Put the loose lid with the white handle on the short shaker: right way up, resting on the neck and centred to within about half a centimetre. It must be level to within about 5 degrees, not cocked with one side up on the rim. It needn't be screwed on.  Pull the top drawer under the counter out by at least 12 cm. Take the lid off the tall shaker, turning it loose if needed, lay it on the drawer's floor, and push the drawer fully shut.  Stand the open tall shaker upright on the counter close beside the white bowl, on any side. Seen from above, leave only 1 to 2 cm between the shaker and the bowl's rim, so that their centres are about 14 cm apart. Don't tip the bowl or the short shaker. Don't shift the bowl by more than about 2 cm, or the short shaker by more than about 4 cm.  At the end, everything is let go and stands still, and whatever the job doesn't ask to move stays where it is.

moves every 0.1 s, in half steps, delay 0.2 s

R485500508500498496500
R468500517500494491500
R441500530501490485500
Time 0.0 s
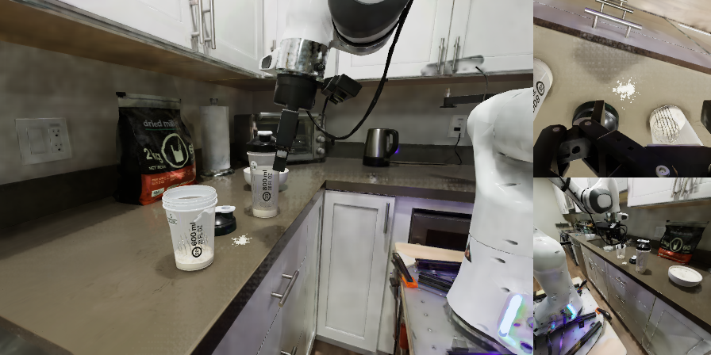C514 R506529374481598499491497400088e626427345

R419498541501486480500
R424500541502486479500
R416504546502486476475
R413506551503484474475
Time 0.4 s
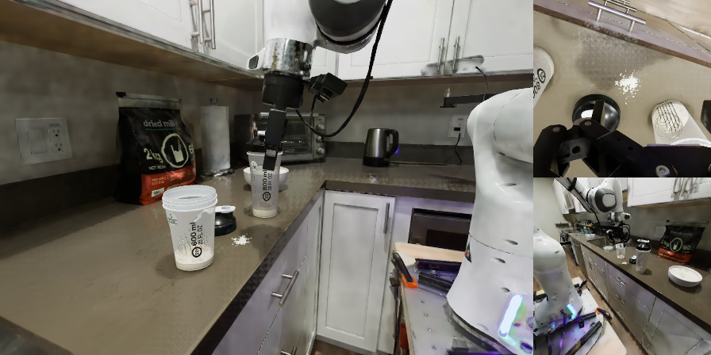C514 R498529376486599499495498400088e617425347

R407504555503482474479
R423502547502486479488
R420510548501486478500
R420516548502486476500
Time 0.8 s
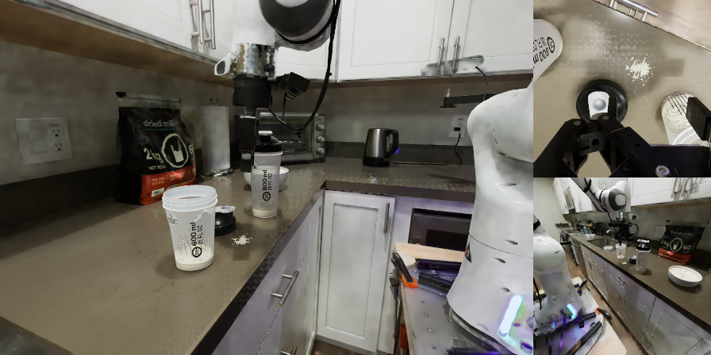C514 R487530382495600500501500400063e600424352

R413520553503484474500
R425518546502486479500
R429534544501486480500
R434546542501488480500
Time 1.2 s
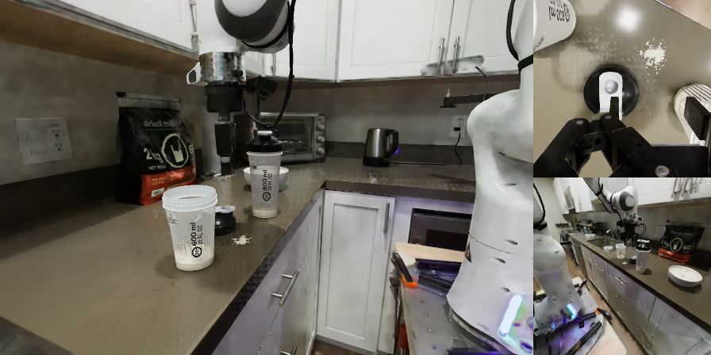C514 R477533387505600500507500400063e584426356

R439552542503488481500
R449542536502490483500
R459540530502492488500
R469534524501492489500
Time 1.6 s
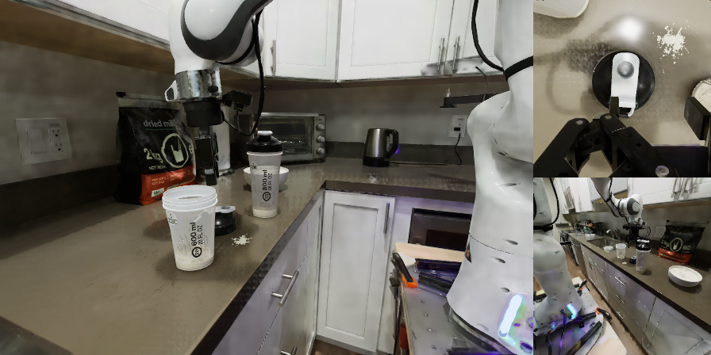C514 R469541391512599501512500401063e570430359

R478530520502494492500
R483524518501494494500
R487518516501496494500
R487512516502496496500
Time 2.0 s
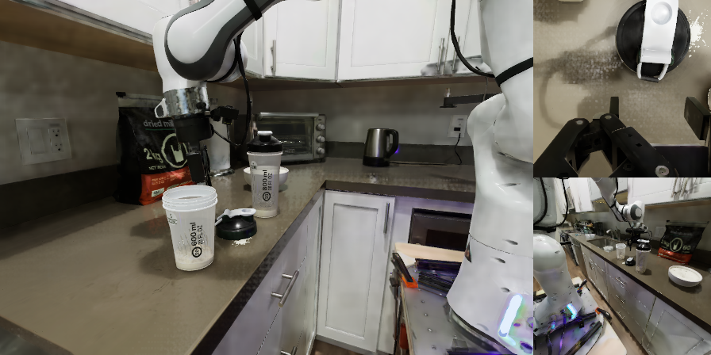C514 R466547392515599501513499401063e563434361

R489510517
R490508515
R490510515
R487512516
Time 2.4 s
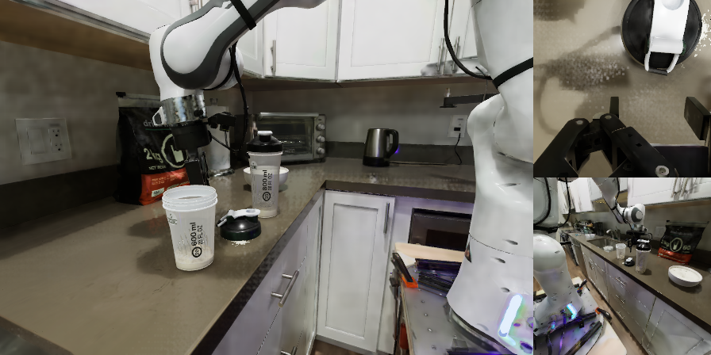C514 R466550393517599501514499401063e560436362

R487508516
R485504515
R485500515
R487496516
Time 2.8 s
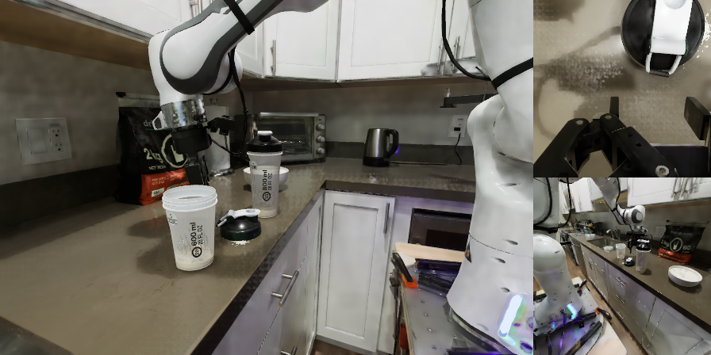C514 R466552393517598501514499401063e559436362

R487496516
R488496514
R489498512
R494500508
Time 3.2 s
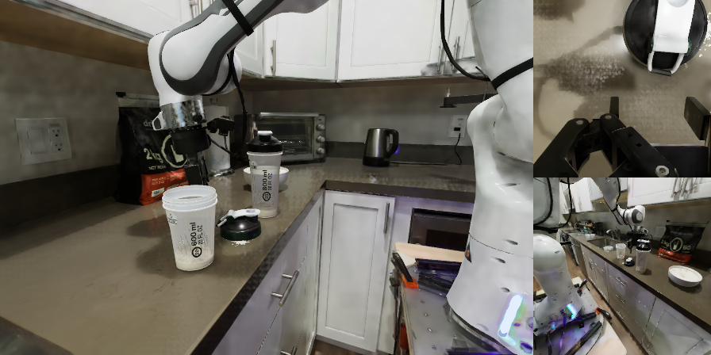C514 R465552393517599502514499401063e559437362

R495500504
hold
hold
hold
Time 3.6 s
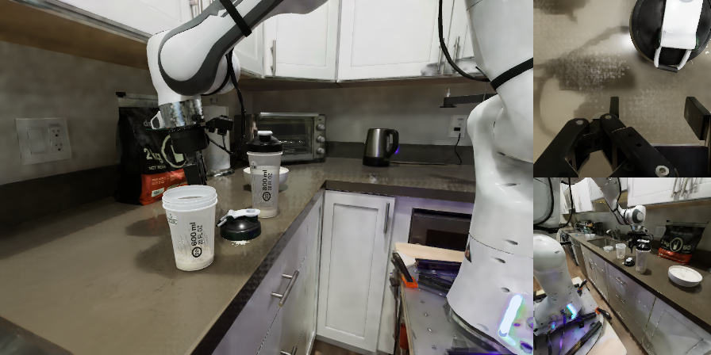C514 R464552395517599503515500401063e558437362

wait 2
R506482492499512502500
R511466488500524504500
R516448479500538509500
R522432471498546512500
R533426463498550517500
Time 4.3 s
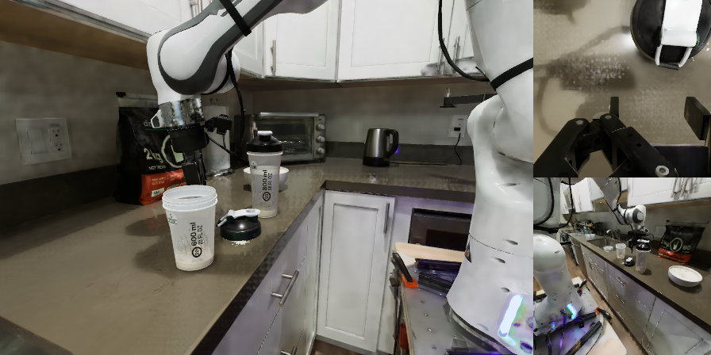C514 R463550395515599503509501400063e560436362

R545430458499552520500
R557444458501548528500
R565458455502542535500
R576480457503534540500
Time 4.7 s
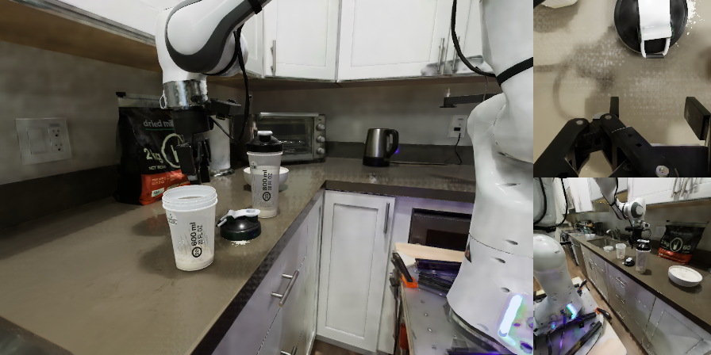C514 R464540393506600502487503401063e568432360

R584494459504528543500
R587520465502516542500
R583536472502506535500
R570534479500502525500
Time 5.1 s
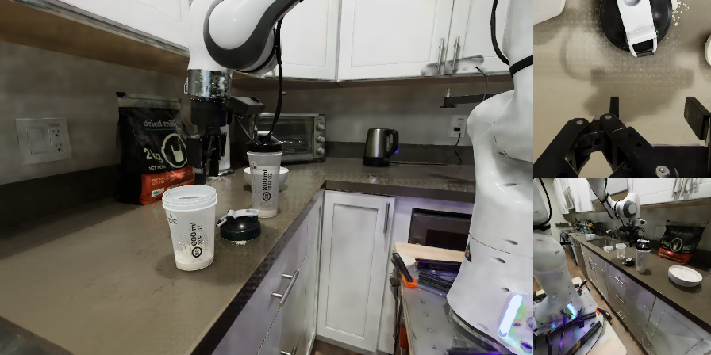C514 R469539391486599506476503403063e581426357

R554536484499496515500
R538530489497490510500
R528528490494488506500
R523526492495488504500
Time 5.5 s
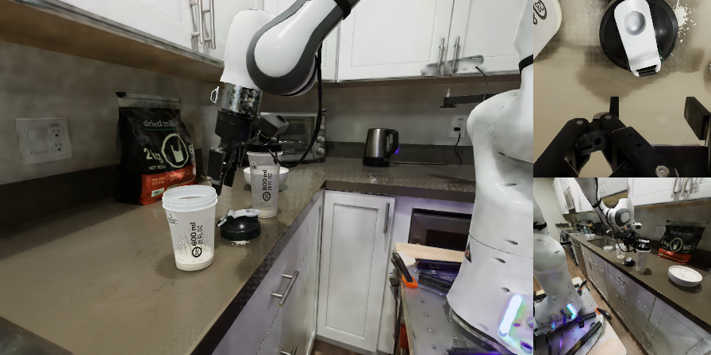C514 R476545390477597508478502403063e588425355

R518524492496490503500
R514524491496492503500
R512524491496494503500
R511526492496494503500
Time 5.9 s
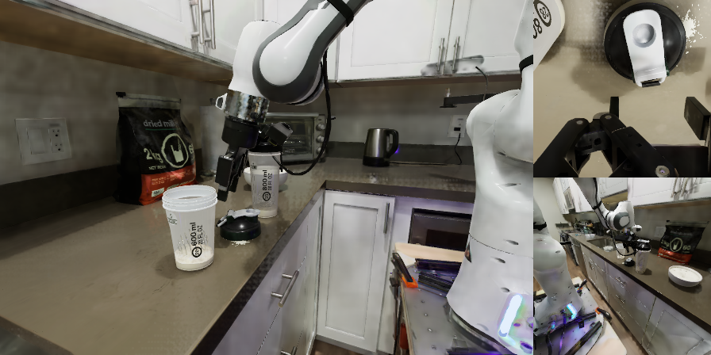C514 R477547391475597506484502401063e588425356

R511526492496494503500
R511522492496496500500
R509516491
R507510490
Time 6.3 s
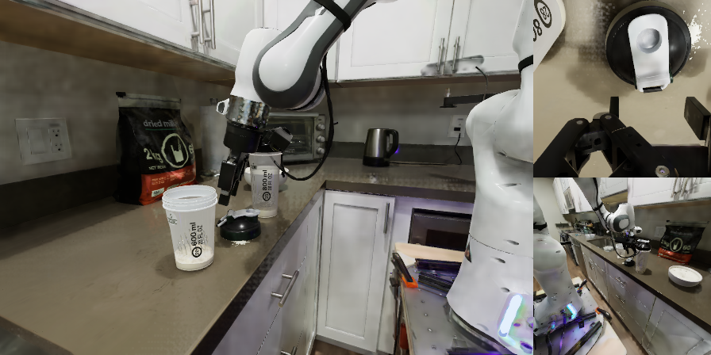C514 R478550391475597505487502401063e587425356

R506506489
R506504489
R506504489
R506504492
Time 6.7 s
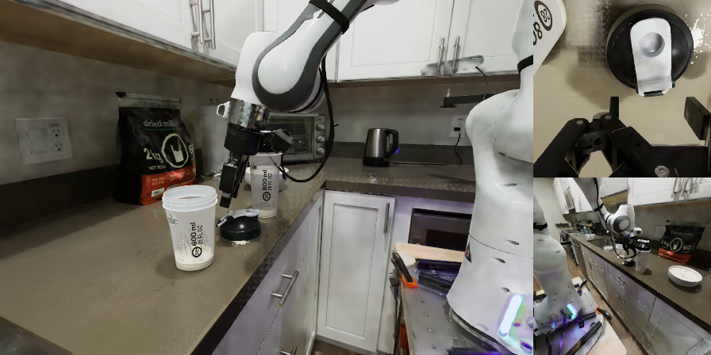C514 R478551391475597504488501401063e586425356

R507504495
R506502497
R504500497
hold
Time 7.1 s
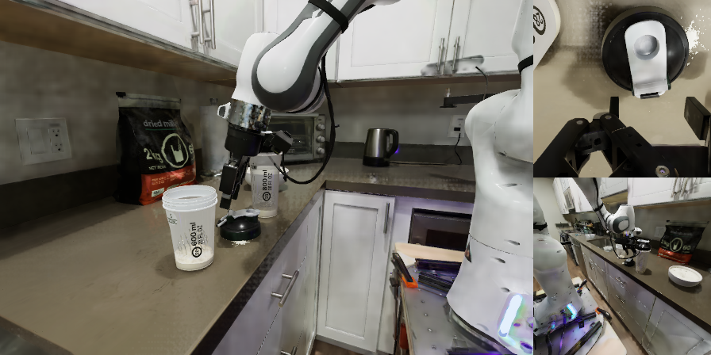C514 R479552390475597503487500401063e586425356

hold
hold
hold
hold
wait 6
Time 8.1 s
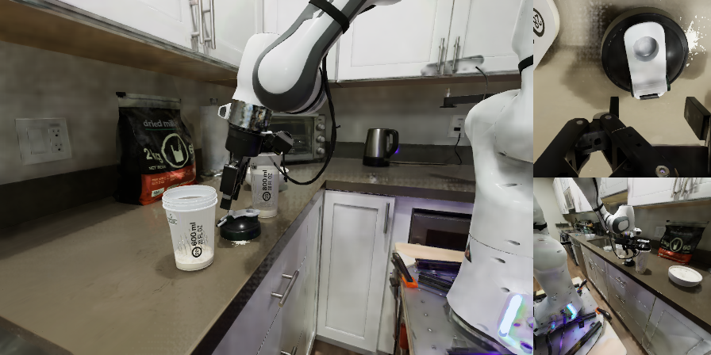C514 R479551390475597503487500401063e587425356

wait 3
R498516499500494504500
R496532495500490509500
R496544498501490507500
R497552501503494504500
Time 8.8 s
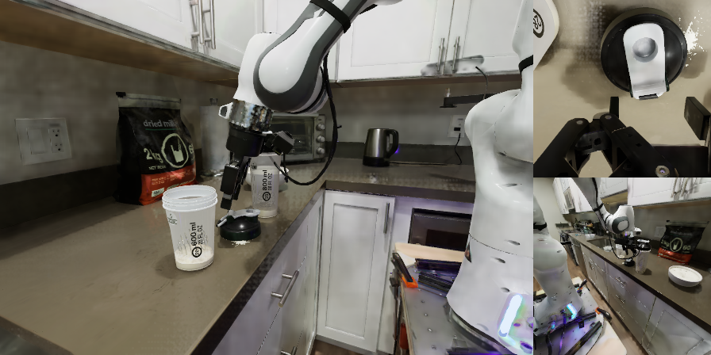C514 R479552390473596502489499401063e587425356

R494544506
R490532506
R489520508
R487512507
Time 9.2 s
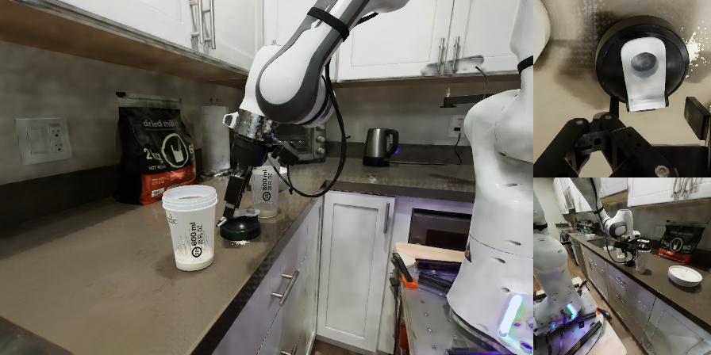C514 R480557389471596502491499400063e585425356

R488510505
R488510505
R490510506500498500460
R490508506500500500460
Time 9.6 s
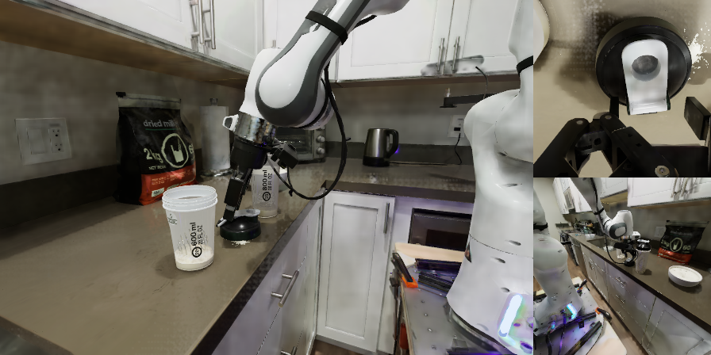C514 R480558389471596502492500400063e583426357

R491504504500500500460
R492502502500500500460
R496500500500500500460
R498500499500500500460
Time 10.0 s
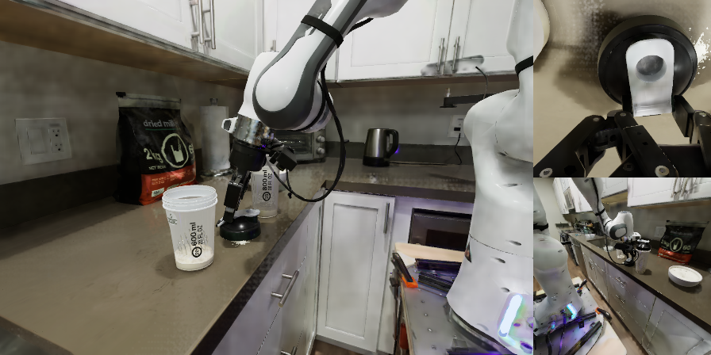C514 R479559390471596502492500400043e582426357

R500500500500500500460
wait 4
R500476496500506500490
R499454493500510500490
R499418490500518500490
R503388486498522499490
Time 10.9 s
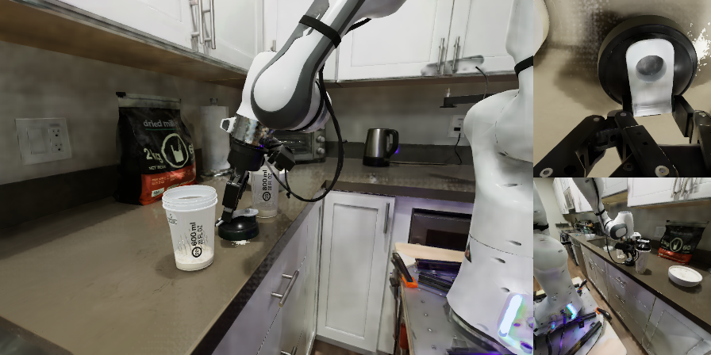C514 R477558390470595503491500400043e583426357

R509352484499524497490
R513326484499526497490
R516328483499526497490
R518340483502524496490
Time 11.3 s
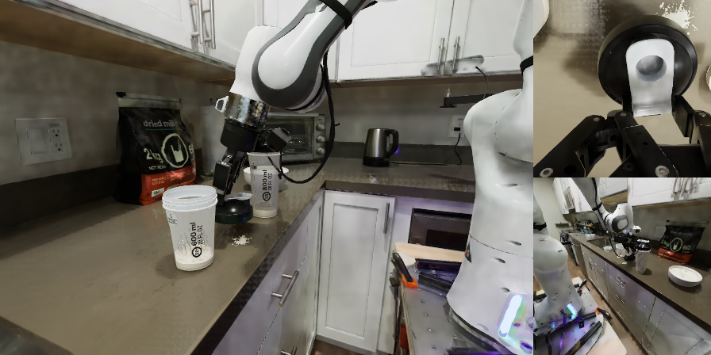C514 R474542388470595505482499402043e591424355

R519378485502518496490
R519412490505514496490
R520450497504512493490
R520476504504510493490
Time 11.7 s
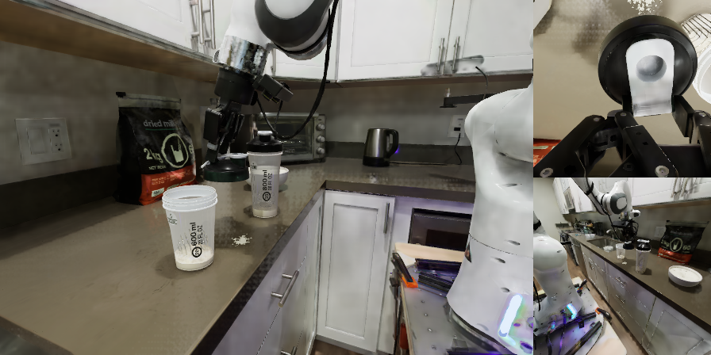C514 R473521384469595505475497403043e602423352

R520488509504508493490
R519492510506508494490
R519492510506506494490
R519492508506506494490
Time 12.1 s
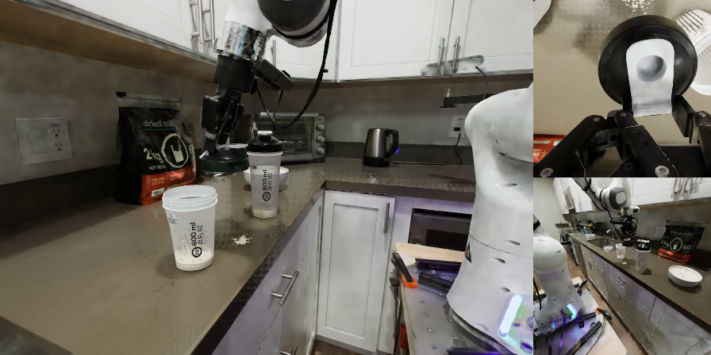C514 R473519383469595505474497404043e603423351

R515490506505506496490
R512490504
R508492502
R504496500
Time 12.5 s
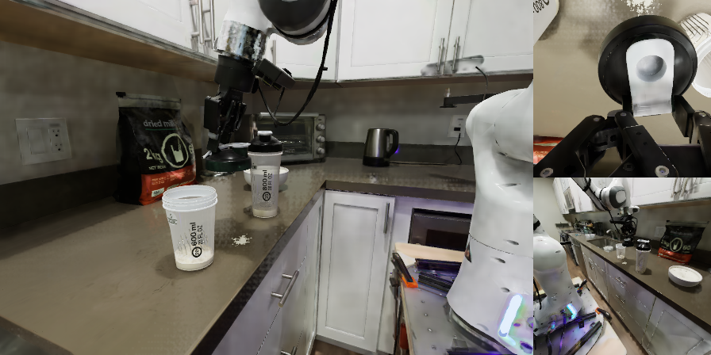C514 R475519385472596508471500404043e604423351

hold
hold
R501504498
R501504498
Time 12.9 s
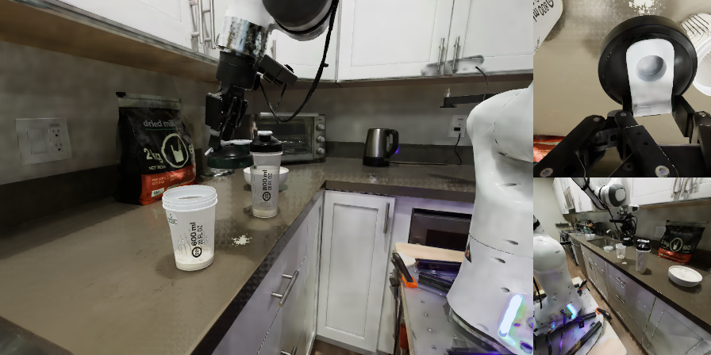C514 R476518385472596509471500404043e605423350

R501504498
R501504498
R501504498
R500504500
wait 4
R488500484499510502490
R477502467499520502490
R462502443499532502490
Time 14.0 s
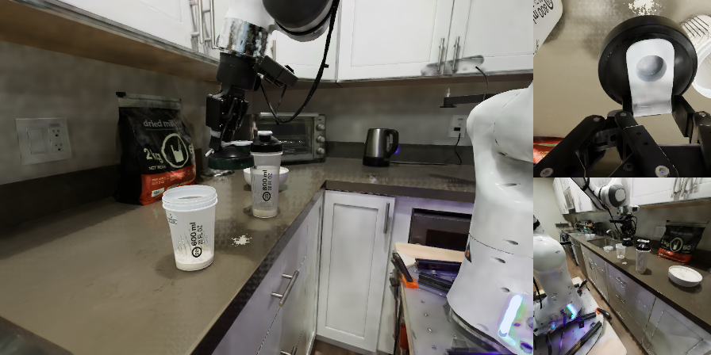C514 R476518384473596509470500405043e605423350

R449504430500542500490
R454504450500532500490
R448504449500536500490
R446504453499540497490
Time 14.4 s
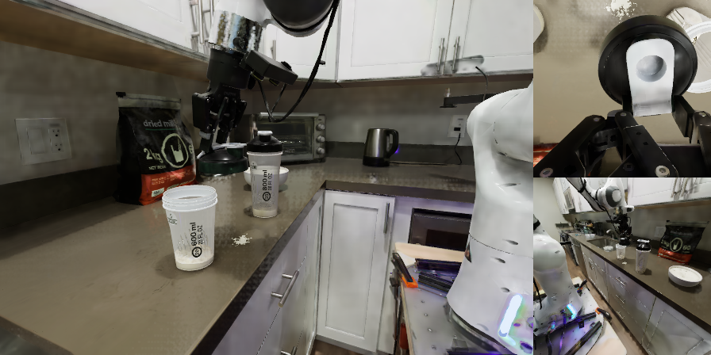C514 R472519374473595514454500411043e603423349

R454502464499534497490
R452504458499532497490
R455506465499530497490
R462506470497526496490
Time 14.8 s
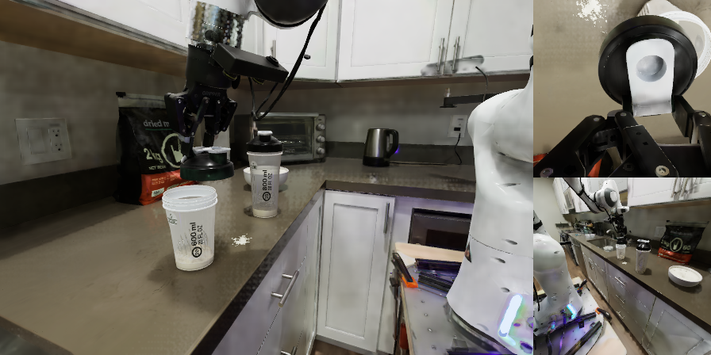C514 R467519367475595518440500420043e598424348

R467518480497518496490
R475524491497512496490
R480526499499508497490
R484526500
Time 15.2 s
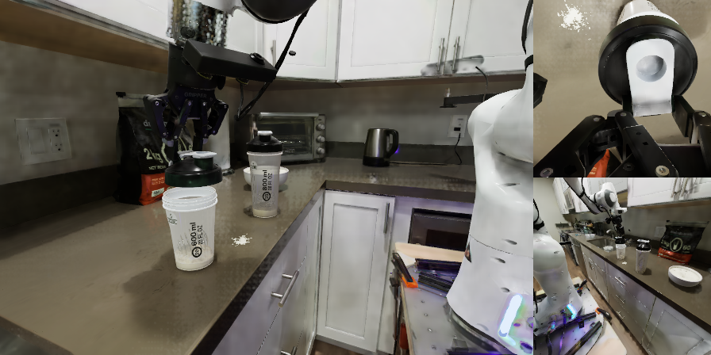C514 R464521362477595520432499427043e593424348

R484522500
R482518499
R482518499
R482520499
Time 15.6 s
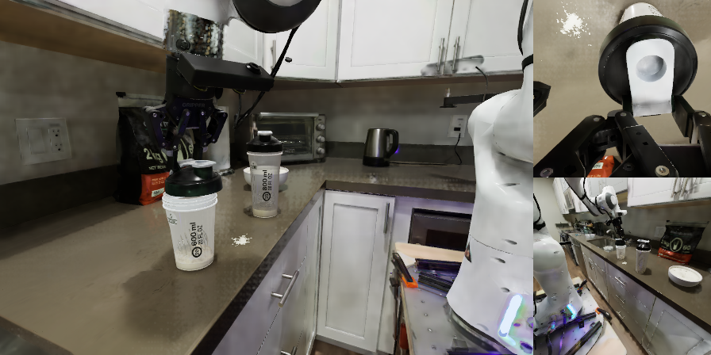C514 R464524363480596521431501428043e591424348

R482522499
R485520499
R488520498
R489518499
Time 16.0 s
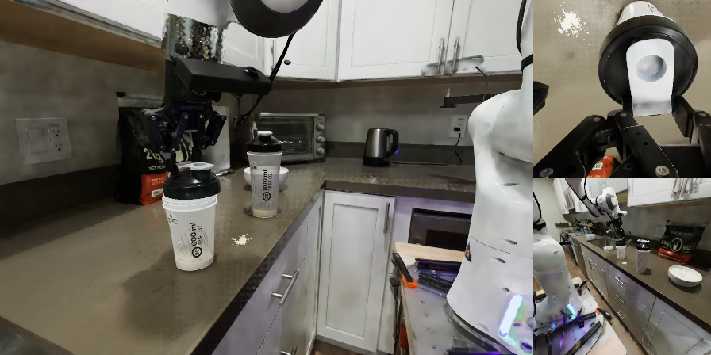C514 R463525363479595521430500428043e590424349

R489516499
R489512499
R489506499
R491502500
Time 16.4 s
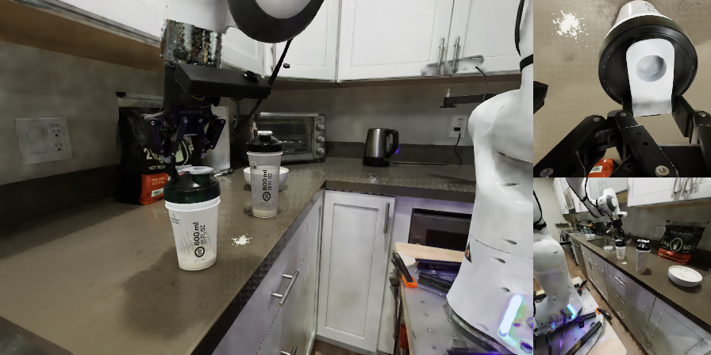C514 R463527363480596521430501428043e589424349

R493498501
R494496499
R496496500
R496496498
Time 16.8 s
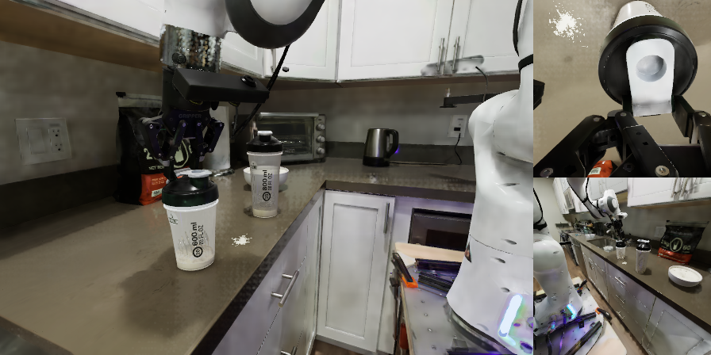C514 R462528363479596520431500428043e588425349

R498498499
hold
hold
hold
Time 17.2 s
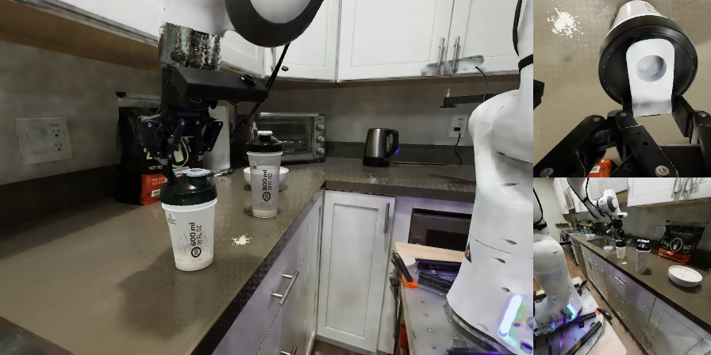C514 R462527362478596520431500428043e588425349

R500500500501500498521
R500500500501500498521
R502500501500500500521
R502500501499500497513
R504502500499500497505
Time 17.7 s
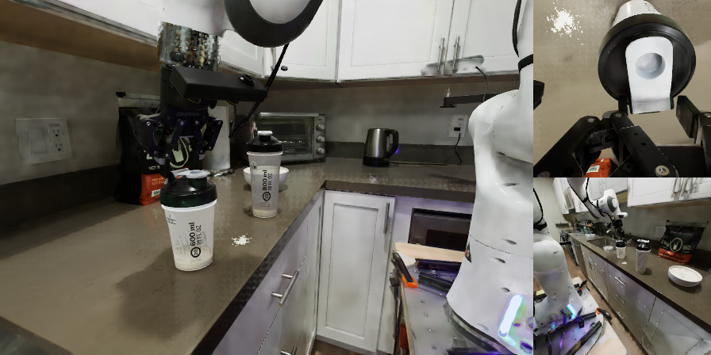C514 R461527362478595521431500428058e588425349

R504502500
R504502500
R504500500
R504500500
hold
